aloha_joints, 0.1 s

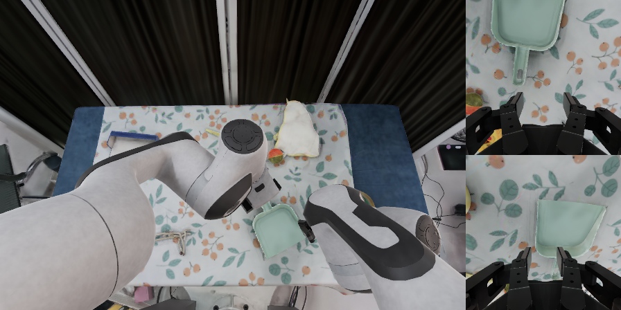R joints 16 -12 -15 -168 62 159 40, 354 -227 109, 22 37 -90, -63 76 16, 34. L joints -20 9 -15 -134 4 143 59, 420 -49 138, 0 0 -100, -61 79 0, 52. Camera 215 -59 876, 38 5 -92, 5 -100 -4
[-0.356, 0.151, -0.255, -2.341, 0.063, 2.491, 1.038, 0.61, 0.271, -0.209, -0.267, -2.924, 1.077, 2.774, 0.691, 0.40]

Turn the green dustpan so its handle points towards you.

[-0.378, 0.243, -0.262, -2.273, 0.100, 2.510, 1.032, 0.61, 0.337, -0.110, -0.294, -2.880, 1.352, 2.801, 0.490, 0.40]
